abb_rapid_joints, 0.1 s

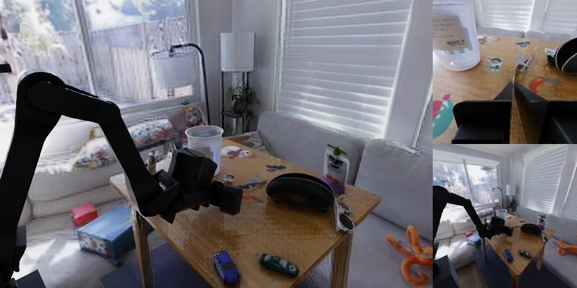R joints -10 117 43 51 -22 -9, 480 -21 32, 91 22 -36, 23 -97 0, 1. Camera 52 -456 404, 64 67 -37, 71 -70 -3
MoveAbsJ [-10.2,117.4,43.2,51.3,-21.8,-9.4], vmax, fine, tool0;
g_MoveTo 1.0;

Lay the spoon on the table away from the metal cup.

MoveAbsJ [-10.2,117.8,43.0,51.1,-21.7,-9.8], vmax, fine, tool0;
g_MoveTo 0.0;
